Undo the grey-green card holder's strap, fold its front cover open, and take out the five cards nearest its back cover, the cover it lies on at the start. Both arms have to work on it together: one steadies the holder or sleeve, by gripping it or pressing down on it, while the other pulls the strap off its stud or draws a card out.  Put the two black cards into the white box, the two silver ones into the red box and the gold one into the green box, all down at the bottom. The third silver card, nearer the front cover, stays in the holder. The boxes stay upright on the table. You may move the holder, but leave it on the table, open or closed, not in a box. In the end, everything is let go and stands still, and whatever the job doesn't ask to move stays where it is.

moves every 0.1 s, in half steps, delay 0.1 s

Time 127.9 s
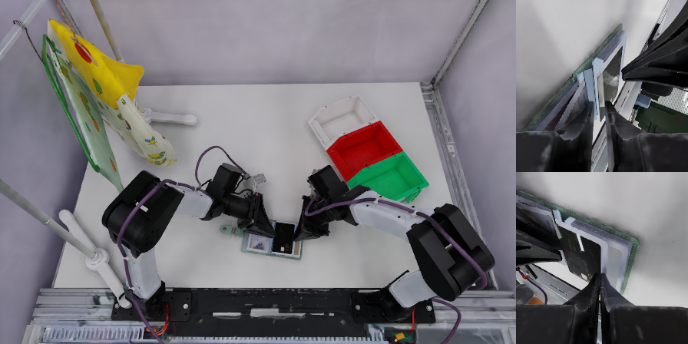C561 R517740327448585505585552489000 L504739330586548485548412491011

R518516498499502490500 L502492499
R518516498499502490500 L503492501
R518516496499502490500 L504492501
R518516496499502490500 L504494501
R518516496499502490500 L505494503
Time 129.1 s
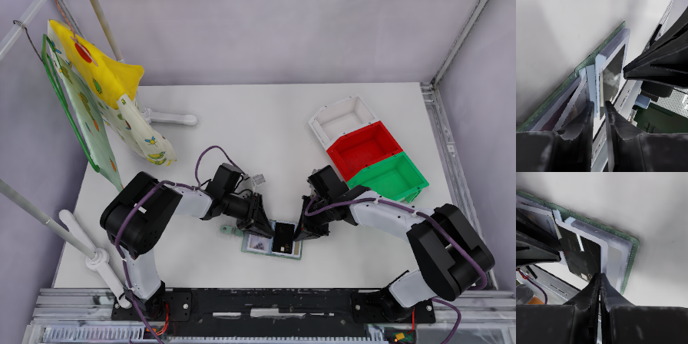C561 R517740327448585505585552489000 L503739330585550484550414493011

R518516496499502490500 L503494503
R518516496499502490500 L505494503
R518516498499502490500 L505492503
R518516496499502490500 L505490503
R518516498499502490500 L506488504
R518516496499502490500 L506488504
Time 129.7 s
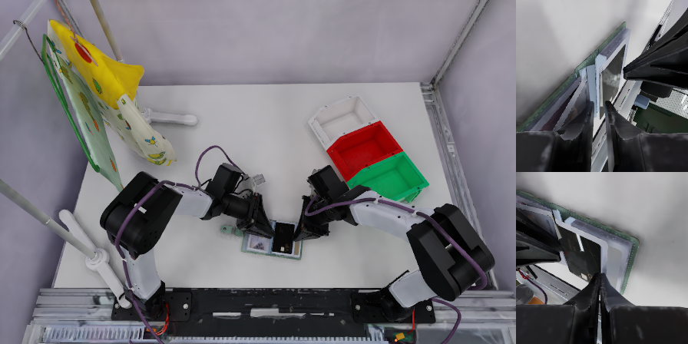C561 R517740327448585506585552489000 L503739330585551484550414494011

R518516498499502490500 L506488504
R518516496499502490500 L506490504
R518516498499502490500 L506490504
R518516496499502490500 L506490504
R518516496499502490500 L506490504
R518516496499502490500 L506490504
R518516496499502490500 L506490504
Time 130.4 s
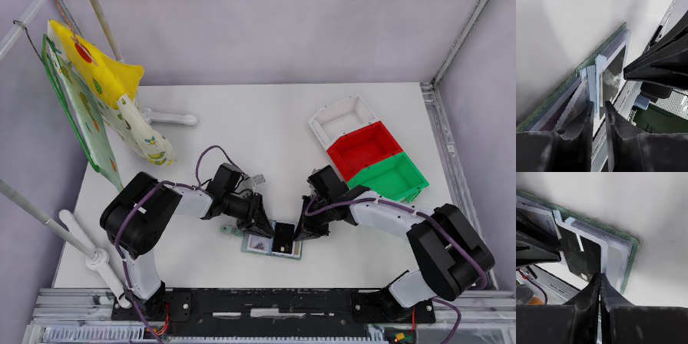C561 R517740327448585506585552489000 L503739330584551485551414494011

R518516498499502490500 L506490504
R518516498499502490500 L503490503
R518516496499502490500 L503490503
R518516496499502490500 L503490503
R518516496499502490500 L505490503
R518516498499502490500 L503492501
